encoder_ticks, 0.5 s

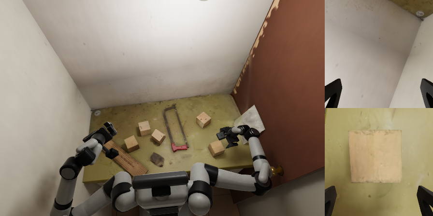R joints 37 87 39 -102 12 -26 -85, 319 -433 135, -8 33 -94, 98 20 -1, 89. L joints 41 73 127 -141 30 -35 -91, 278 244 533, 79 0 -61, -31 86 -40, 89. Camera -138 -10 1304, 55 -3 -84, -10 -99 -3
2472,3041,2497,892,2183,1748,1087,89,2516,2879,3495,449,2392,1651,1014,89

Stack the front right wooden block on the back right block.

2463,3071,2400,869,2152,1764,1192,90,2516,2879,3495,449,2392,1651,1014,89
